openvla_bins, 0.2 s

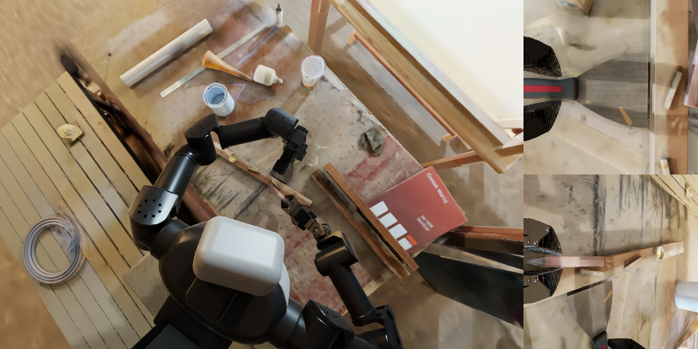R 99 106 1101, -45 -43 78, 67 -74 -2, 15. L 140 -85 1140, 7 15 99, -84 -52 14, 30. Camera 1166, -12 -8 -99

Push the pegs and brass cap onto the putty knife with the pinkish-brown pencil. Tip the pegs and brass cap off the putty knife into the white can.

127 127 128 128 128 128 0 127 128 128 128 128 128 0
